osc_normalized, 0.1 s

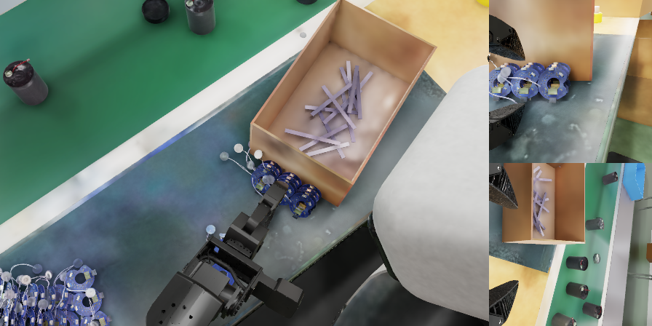R 261 -446 222, 75 31 -58, 37 -93 -2, 92. L 295 -34 32, 28 -80 -54, -18 51 -84, 59. Camera 130 169 958, 26 -20 -95, -60 -80 0

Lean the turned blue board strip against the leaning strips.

[0.000, 0.000, 0.000, 0.000, 0.000, 0.000, -1.00, 0.000, 0.000, 0.003, 0.000, -0.004, 0.001, -0.26]
